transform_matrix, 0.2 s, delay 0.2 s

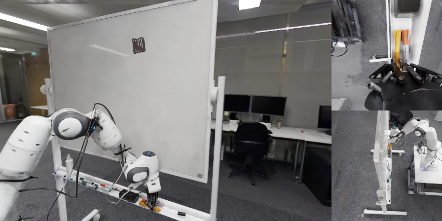R 523 -298 6, 10 0 -99, 99 -1 10, 14. Camera -191 -724 705, 89 44 -16, 44 -90 1
matrix: 0.007 0.994 0.105 0.523 1.000 -0.007 0.000 -0.298 0.001 0.105 -0.995 0.006; gripper: 0.014

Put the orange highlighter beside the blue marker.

matrix: 0.005 0.994 0.105 0.519 1.000 -0.006 0.004 -0.286 0.004 0.105 -0.994 0.041; gripper: 0.000
